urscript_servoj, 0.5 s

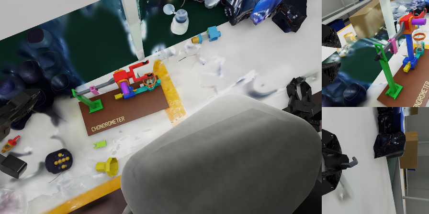R joints 30 -52 42 -67 -75 -69 -19, 219 -609 16, 83 -49 -26, -51 -86 0, 28. L joints 41 68 42 -110 -37 -46 -22, 419 326 270, 58 -55 -60, -20 61 -76, 26. Camera 145 34 873, 19 -7 -98, -34 -94 0
servoj([0.5158, -0.9060, 0.7363, -1.1629, -1.3084, -1.2058, -0.3298]) # right
rq_move(178) # right
servoj([0.7233, 1.1839, 0.7397, -1.9217, -0.6512, -0.8039, -0.3925]) # left
rq_move(183) # left

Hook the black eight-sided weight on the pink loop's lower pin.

servoj([0.6497, -1.0997, 0.7385, -1.4060, -1.1809, -1.2648, -0.5766]) # right
rq_move(255) # right
rq_move(181) # left
